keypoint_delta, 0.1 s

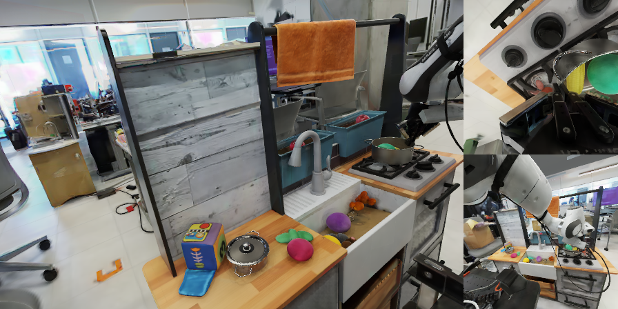R 583 339 827, 0 94 34, -100 -1 3, 8. Camera 538, -5 33 94, 99 14 0

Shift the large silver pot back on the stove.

R500500500495500500505500500
